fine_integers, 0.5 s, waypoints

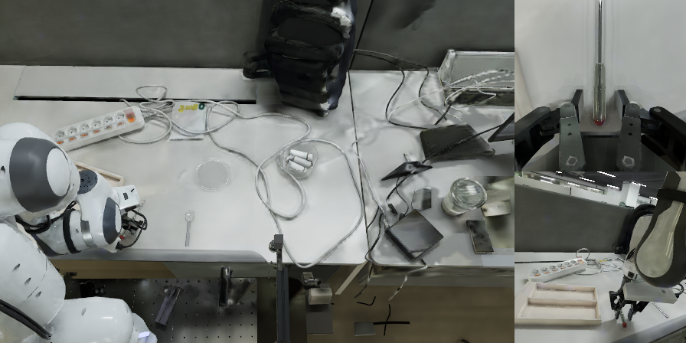R 319 44 16, -1 0 -100, -39 -92 0, 43. Camera -40 -352 1150, 44 -1 -90, 0 -100 1
31851,4378,1591,30779,-6219,-118,4350

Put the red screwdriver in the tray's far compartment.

31912,4494,1133,30743,-6302,-8,408
